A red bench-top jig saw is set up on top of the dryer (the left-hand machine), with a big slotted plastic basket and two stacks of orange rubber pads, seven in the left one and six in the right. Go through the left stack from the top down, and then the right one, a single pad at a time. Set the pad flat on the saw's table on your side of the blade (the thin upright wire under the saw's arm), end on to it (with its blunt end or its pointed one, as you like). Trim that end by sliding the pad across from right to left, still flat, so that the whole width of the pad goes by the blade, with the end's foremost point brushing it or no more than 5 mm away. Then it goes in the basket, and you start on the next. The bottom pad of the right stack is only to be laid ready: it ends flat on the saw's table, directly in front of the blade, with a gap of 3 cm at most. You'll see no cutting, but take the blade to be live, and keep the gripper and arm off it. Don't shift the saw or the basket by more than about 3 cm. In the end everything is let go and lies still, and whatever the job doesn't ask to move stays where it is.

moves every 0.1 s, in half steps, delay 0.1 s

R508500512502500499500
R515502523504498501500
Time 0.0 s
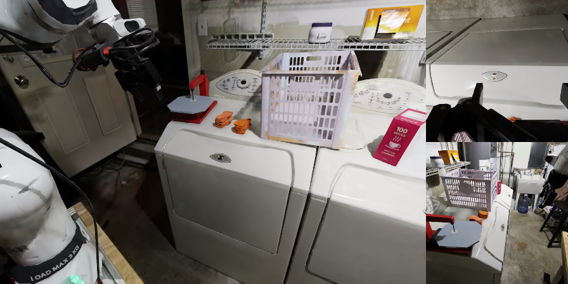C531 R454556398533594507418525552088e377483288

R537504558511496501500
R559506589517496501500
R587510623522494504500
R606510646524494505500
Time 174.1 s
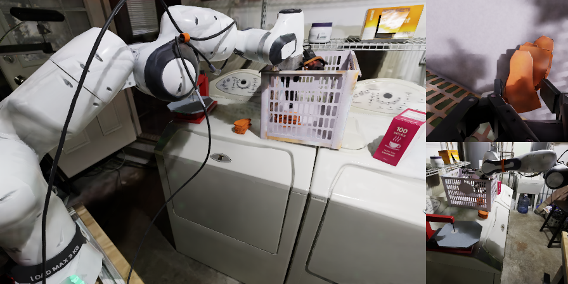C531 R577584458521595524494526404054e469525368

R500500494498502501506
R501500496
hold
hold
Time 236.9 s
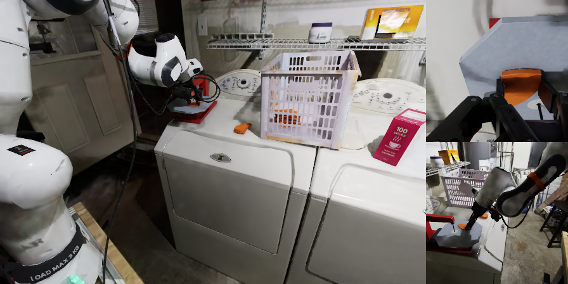C531 R475592489518586548406500535045e424486365

R497502497
R489504499504498499490
R482506503
R476504505500496500490
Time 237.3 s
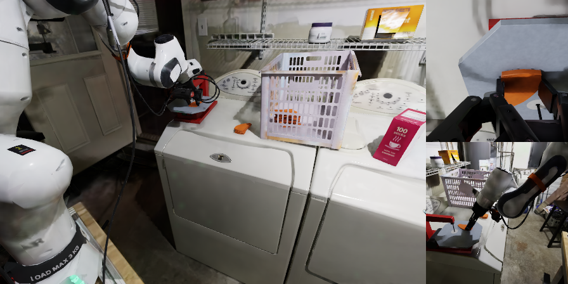C531 R474592489518585549406500535045e424486365

R471504506
R469504509500494500490
R469504509
R471504508
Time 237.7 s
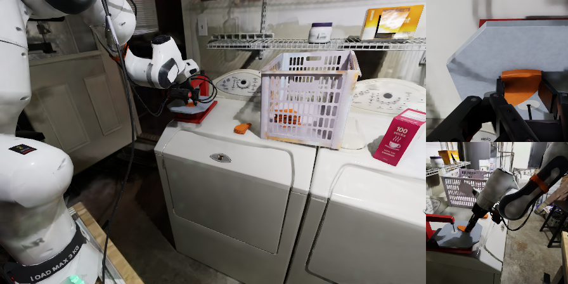C531 R471592490518585549406500533045e423485365

R471504508500496500490
R471504508
R473504508498496501490
R473504508
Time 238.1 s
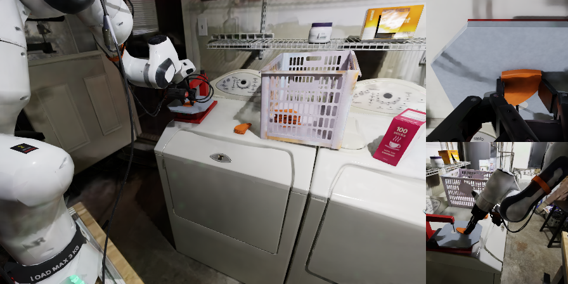C531 R467592491517585550405500531045e422485365

R474504510498496501490
R473504508
R476506509498496501490
R476506509
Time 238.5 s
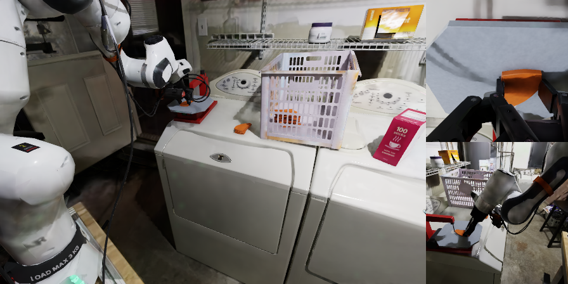C531 R463592492516585550405500530045e421485365

R476506509498496501490
R479506508
R485506506
R489494497
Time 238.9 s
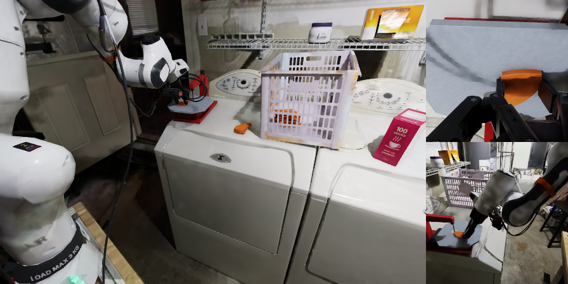C531 R459592493515585550404500528045e420485365

R492484486
R501462466496498501490
R510444447494496500490
R533424426487490498490
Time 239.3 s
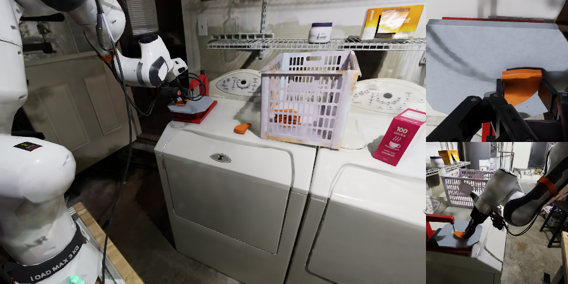C531 R458590492515585551404500528045e419484363

R554408412482486495490
R581394406478480490490
R600384405476476488490
R618380412473470485490
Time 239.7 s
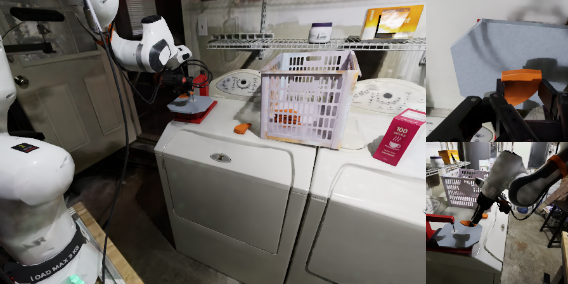C531 R467577482515588545403505524045e419478352

R630378423470466484490
R641376441469464480490
R649380455469462478490
R655386468470458475490
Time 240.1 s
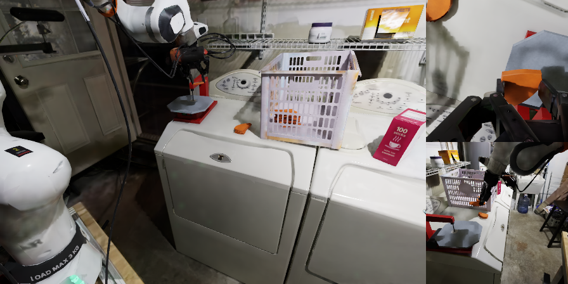C531 R486558468518592535402516510045e421474343

R660392477470456475490
R669400487471454473490
R677408495471454473490
R686420503471452473490
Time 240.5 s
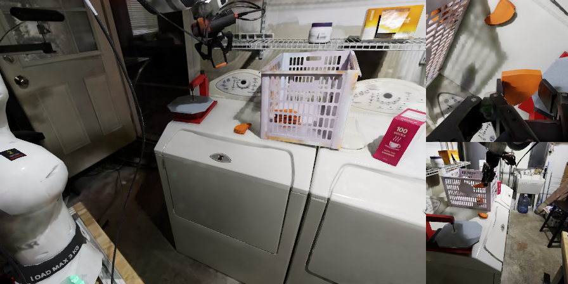C531 R509540459525593527405529489045e424475343

R691428508473452472490
R693442513475450472490
R692454516477450471490
R683478522478448475490
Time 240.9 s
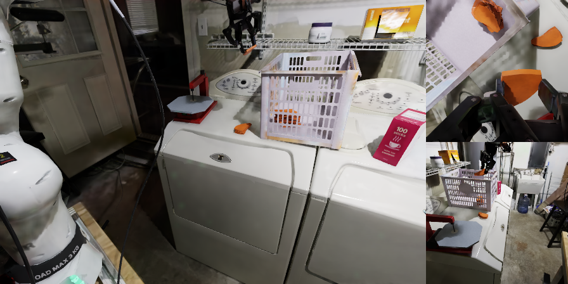C531 R535528455534591523415540466045e433481351

R676494527479446477490
R657526534482444480490
R643548540485442485490
R617582546487440489490
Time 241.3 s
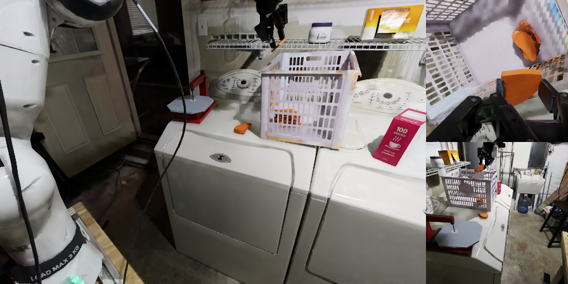C531 R560526453542589521431545443045e445491359

R601604548488440493490
R576628549486440496490
R562642551489438497490
R546652545487440499490
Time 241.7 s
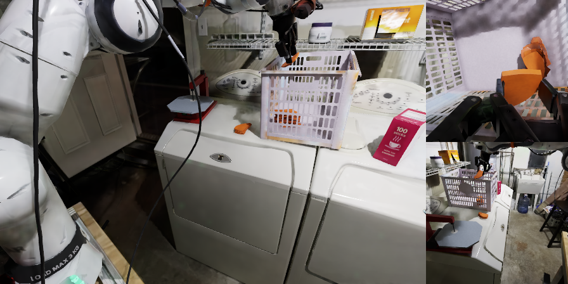C531 R573541455540589521451540423045e456503364

R534654540488442501490
R523646529489446505490
R514638521490450507490
R508614512492458509490
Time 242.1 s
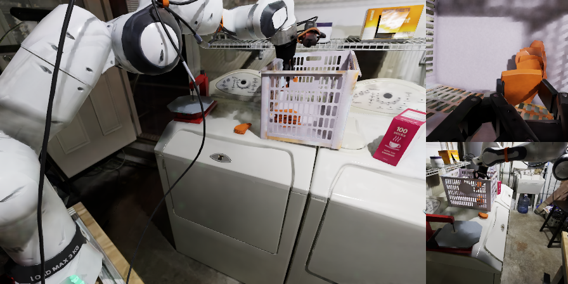C531 R576564458534592520472530409045e462513367

R504596505494464508490
R502568506498472507490
R501548504500478506490
R500530506504484505490
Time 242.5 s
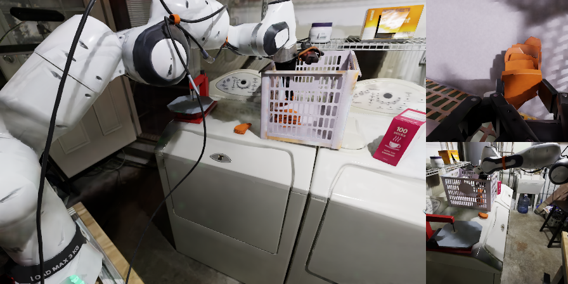C531 R576578456528594517484522404045e465518368

R500518508506488507490e518514489
R501514510508490506490e518514489
R502512508507492504490
R505512505505492505490
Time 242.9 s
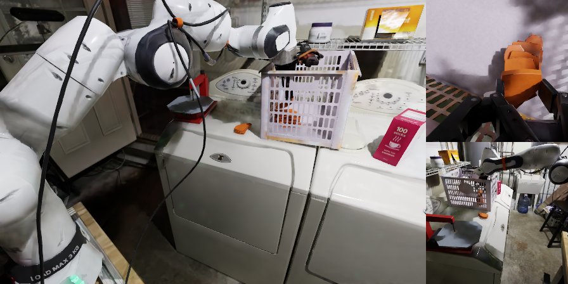C531 R575579457527595518487522403045e466519367

R504512507505492503490
R504510507505494503490
R504508507
R504504505
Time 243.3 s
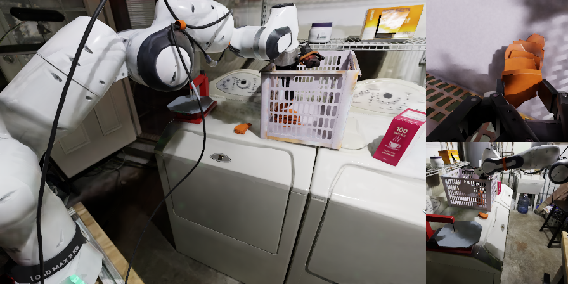C531 R575581457525595520489523403045e467519366

R504502505
R504500505
R503500503
hold
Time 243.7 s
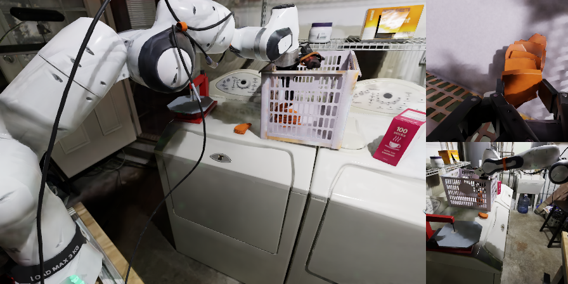C531 R576581457525595521490524403045e467519366

hold
hold
hold
hold
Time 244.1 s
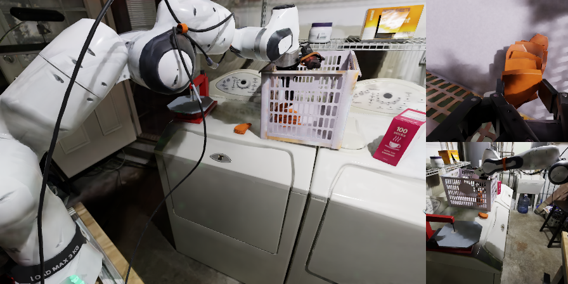C531 R576581458525595521490524404045e467520366

hold
hold
R499500498498500501519
R499500498498500501519
R499500498498500501519
